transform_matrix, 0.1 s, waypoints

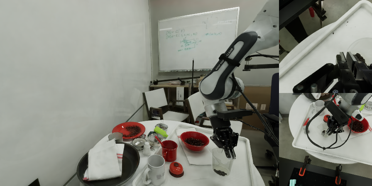R 377 -9 144, -37 41 -83, 70 72 4, 6. Camera 408 580 546, 55 -80 -24, -83 -55 -6
matrix: -0.615 0.697 -0.370 0.377 0.565 0.716 0.409 -0.009 0.550 0.043 -0.834 0.144; gripper: 0.006

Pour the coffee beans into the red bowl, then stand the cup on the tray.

matrix: -0.627 0.711 -0.318 0.384 0.674 0.700 0.236 -0.058 0.391 -0.067 -0.918 0.186; gripper: 0.000
